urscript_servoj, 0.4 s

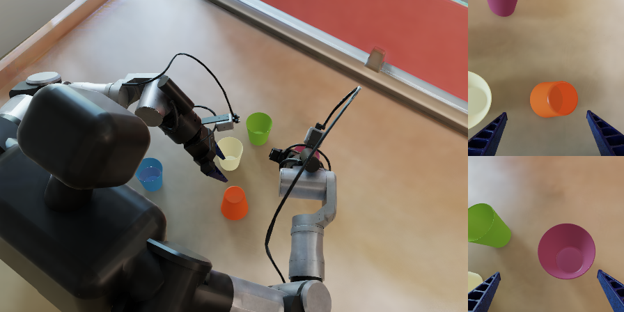R joints -35 -45 24 -93 -51 53 -71, 536 -183 128, 63 35 -69, 28 -93 -23, 103. L joints -52 40 -47 -103 67 62 73, 385 -38 148, 17 -61 -77, -72 -61 32, 89. Camera -126 -432 1300, 42 29 -86, 57 -82 0
servoj([-0.6163, -0.7879, 0.4265, -1.6252, -0.8887, 0.9276, -1.2347]) # right
rq_move(1) # right
servoj([-0.9121, 0.7023, -0.8128, -1.7964, 1.1704, 1.0840, 1.2802]) # left
rq_move(37) # left

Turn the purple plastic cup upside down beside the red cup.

servoj([-0.5567, -0.7439, 0.4758, -1.7526, -0.5469, 0.9702, -1.0746]) # right
rq_move(0) # right
rq_move(34) # left
